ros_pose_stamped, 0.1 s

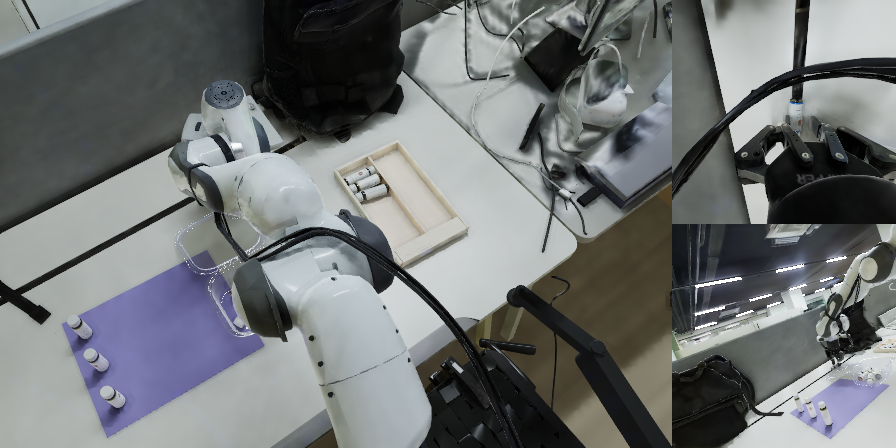R 811 -161 22, 23 0 -97, -97 3 -23, 36. Camera 37 102 1117, 41 -30 -86, -59 -81 0
pose: {position: {x: 0.8113, y: -0.1607, z: 0.0219}, orientation: {x: -0.692, y: 0.713, z: -0.078, w: 0.084}}
gripper: {position: 0.0357}

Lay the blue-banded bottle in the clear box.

pose: {position: {x: 0.8205, y: -0.1613, z: 0.0109}, orientation: {x: -0.694, y: 0.710, z: -0.085, w: 0.084}}
gripper: {position: 0.0355}
